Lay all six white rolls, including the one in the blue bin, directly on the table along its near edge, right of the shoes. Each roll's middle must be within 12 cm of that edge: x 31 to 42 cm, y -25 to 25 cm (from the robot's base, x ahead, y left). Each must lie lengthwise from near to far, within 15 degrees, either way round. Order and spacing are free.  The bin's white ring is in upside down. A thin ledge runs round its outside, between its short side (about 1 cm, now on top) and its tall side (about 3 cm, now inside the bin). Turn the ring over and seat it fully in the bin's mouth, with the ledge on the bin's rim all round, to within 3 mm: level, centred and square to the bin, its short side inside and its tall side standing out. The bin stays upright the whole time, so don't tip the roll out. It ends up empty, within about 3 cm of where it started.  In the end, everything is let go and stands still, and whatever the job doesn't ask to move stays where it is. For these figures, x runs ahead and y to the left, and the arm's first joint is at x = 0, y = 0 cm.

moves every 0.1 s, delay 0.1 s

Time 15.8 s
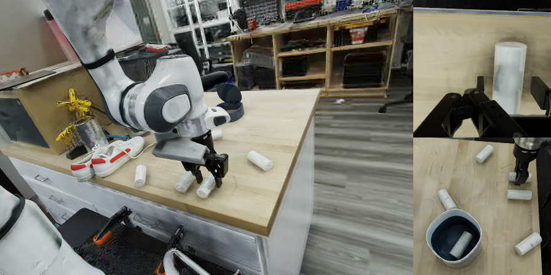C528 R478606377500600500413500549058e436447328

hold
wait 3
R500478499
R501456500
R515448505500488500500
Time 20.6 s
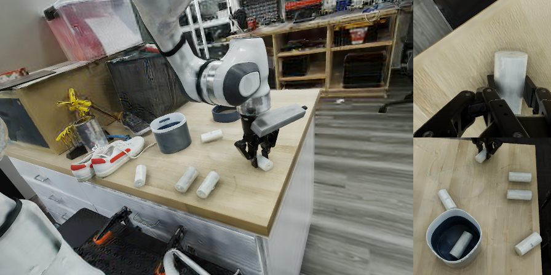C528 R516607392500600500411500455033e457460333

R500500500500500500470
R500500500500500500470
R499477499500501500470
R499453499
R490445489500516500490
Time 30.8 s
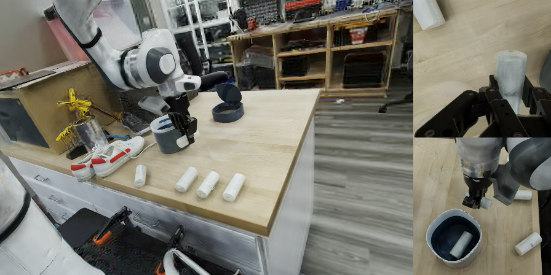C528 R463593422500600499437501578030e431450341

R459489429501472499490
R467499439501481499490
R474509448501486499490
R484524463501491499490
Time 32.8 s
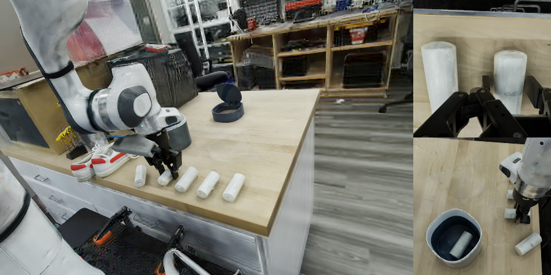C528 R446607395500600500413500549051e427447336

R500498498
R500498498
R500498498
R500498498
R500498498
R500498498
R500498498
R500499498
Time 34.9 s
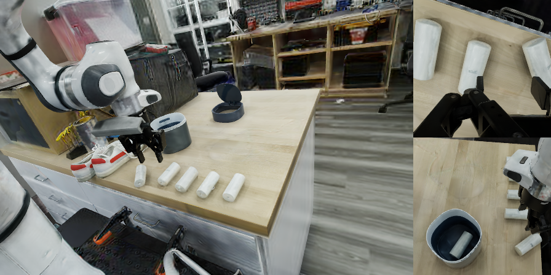C528 R436592398500600501403500524059e412441323

R456503505499468501500
R476501504500482501500
R491501503500492501500
R498500502500496500500
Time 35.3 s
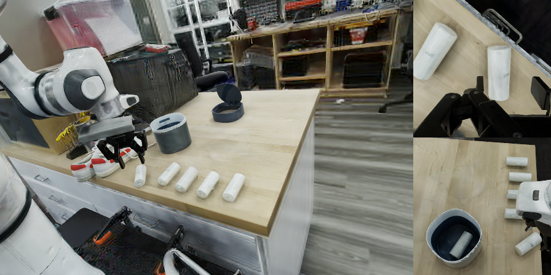C528 R420593399500600500401500487059e408441323

R498500503
R498500503
R498500503
R499500503
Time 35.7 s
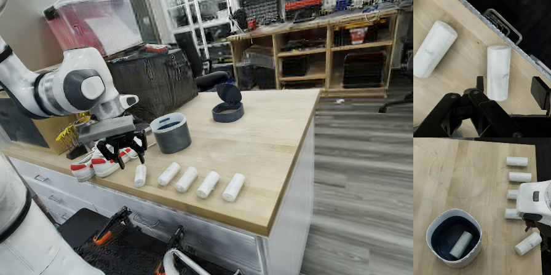C528 R420593399500600500401500485059e408441323

R500500503
R501500502
R501500502
R501501502
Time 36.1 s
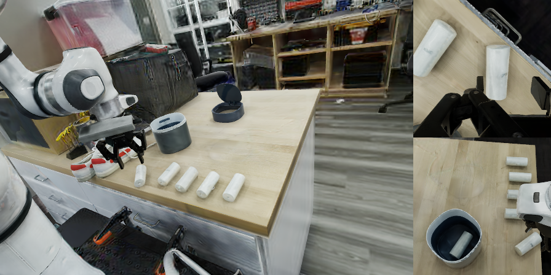C528 R420593399500600500401501484059e408441323

hold
hold
hold
hold
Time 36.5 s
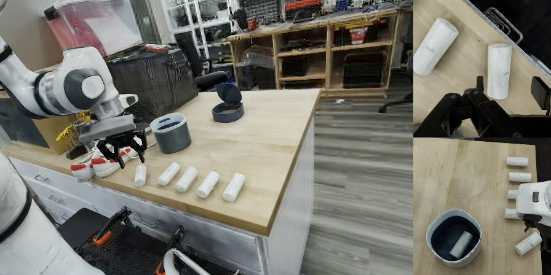C528 R420592400501600501401501483059e408441323

hold
hold
hold
hold
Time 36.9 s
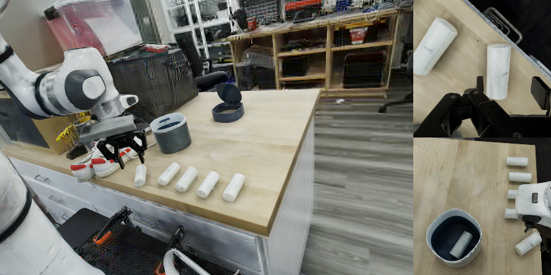C528 R420593400500600500401500483059e409441323

hold
R503516502
R505532504
R505541504
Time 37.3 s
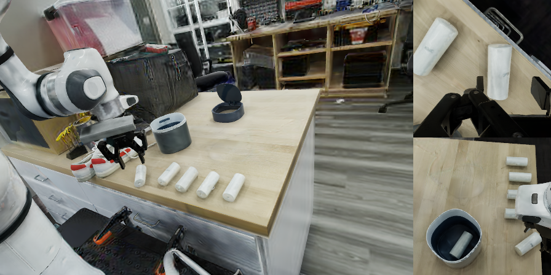C528 R420593400501600500401501484059e409441324

R502545503
R500535504500501504500
R498523505500501503500
R497511506
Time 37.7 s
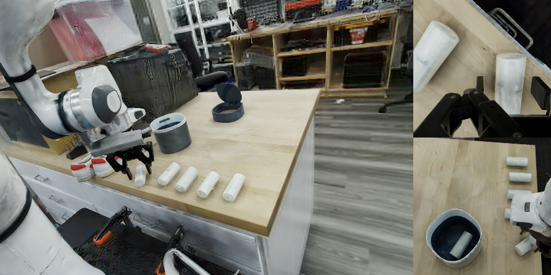C528 R422605399501600500401501484059e419445336

R497503505
R497500504
R497499503
R498499502
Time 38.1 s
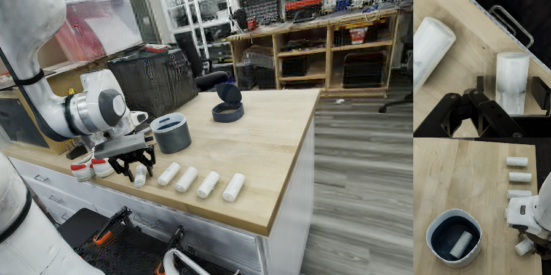C528 R421607400500600499401500484059e422447339

hold
R501499500500500500460
R501499499500500500460
R501499499500500500460
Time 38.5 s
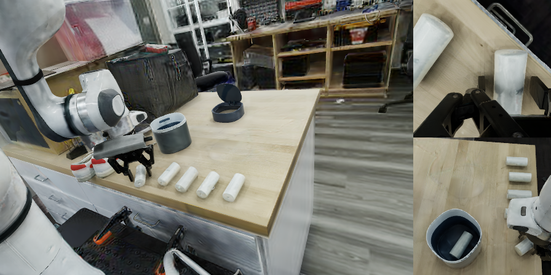C528 R421607401500600500401500484056e421447339

R501499499500500500460
R501499499500500500464
R501499499500500500470
R501499499500500500471
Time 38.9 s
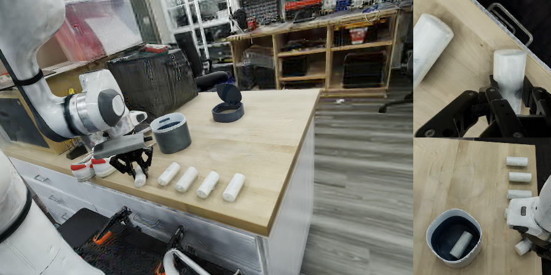C528 R421607401500600500401500484030e421447339

R501499499500500500471
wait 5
R501473500500501500490
R501447500500503500490
R510444501499519499490
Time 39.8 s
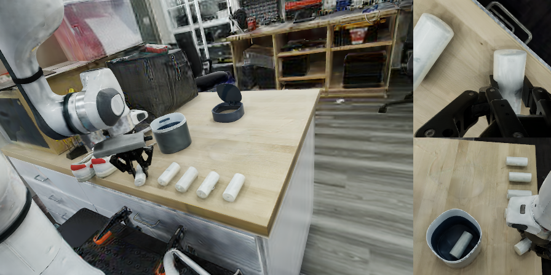C528 R421605402498600500401498487030e420446337

R518449501499534497490
R524473501499546497490
R524496502498553499490
R515523500498541501490
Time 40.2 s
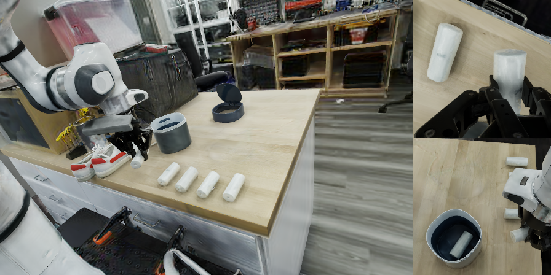C528 R426591404501600502402500520030e411442326

R508543500497527501490
R500545504498514502490
R495542506499508504490
R494534508499504504490
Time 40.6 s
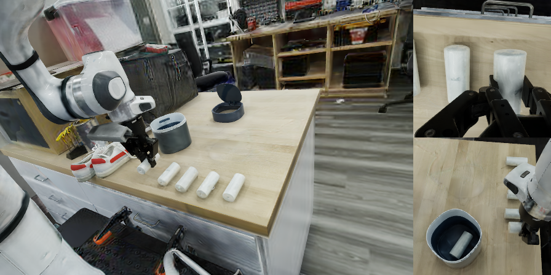C528 R431598402503600500411502546030e418444331

R495527509500502502490
R494519509
R494513508
R494508508
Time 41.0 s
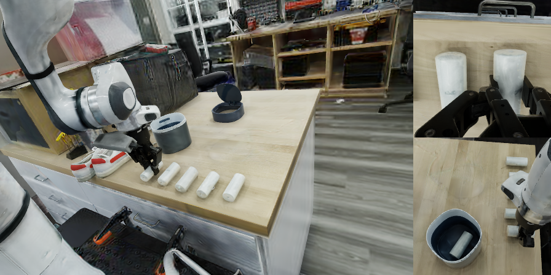C528 R431605402501600500412501548030e425447337

R496506507
R496504506500501501529
R497504505500501501529
R498503503500501501529
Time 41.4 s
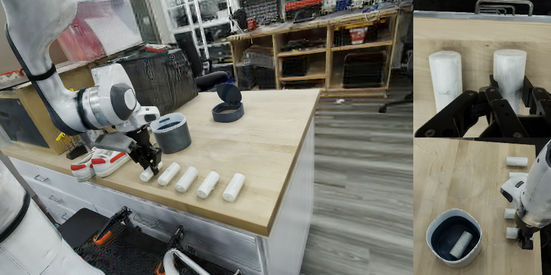C528 R430606403501600500413500548033e425447338

R498502502500500501521
R498502501500500500512
R498502501
R498502501
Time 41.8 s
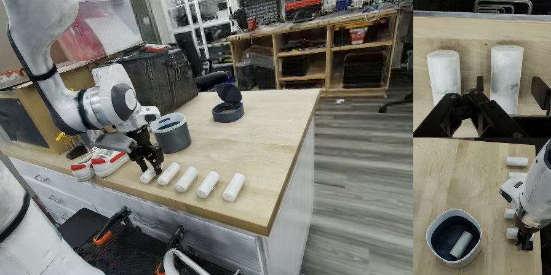C528 R430606404500600500413500549059e426448339

R499502501
hold
hold
hold
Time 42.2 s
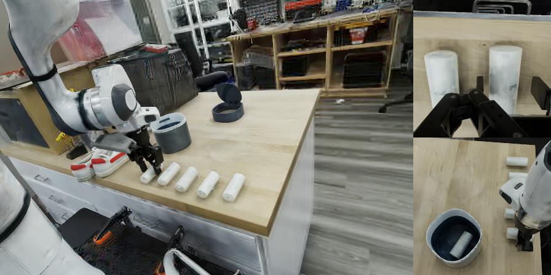C528 R429606404500600500413500549059e426448339

hold
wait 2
R500475500
R500451500
R506434508499512497500
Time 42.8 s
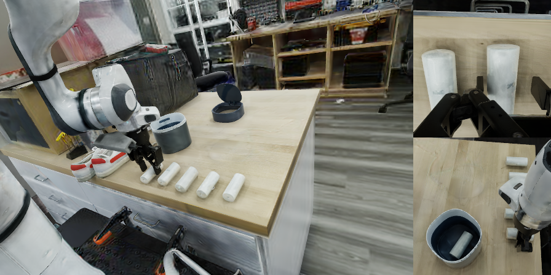C528 R429605405499600501413499550059e424447338

R515425512498522492500
R521434518497534488500
R521446523497543487500
R521458526497548487500
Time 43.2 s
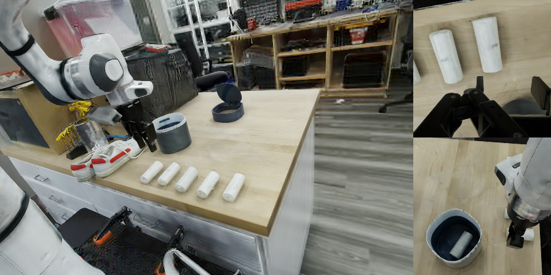C528 R432586413506600501428503569059e414442327

R522465530497550488500
R523471534497551489500
R522476538497552490500
R521483541497552490471
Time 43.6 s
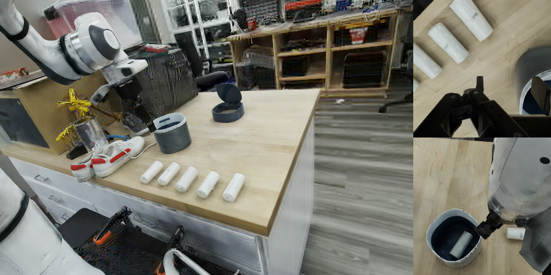C528 R439574422519598495472511595059e414443328

R519489544497552491471
R518495547497551491474
R518500549497551491484
R519504550497552491494
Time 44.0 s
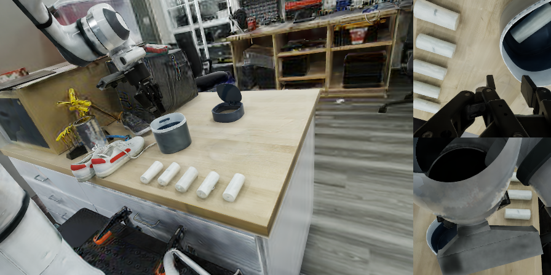C528 R446568434525595484526510596033e423448340

R519507551497552491500
R520508552497551491500
R519508553496551491500
R514516545496541493500
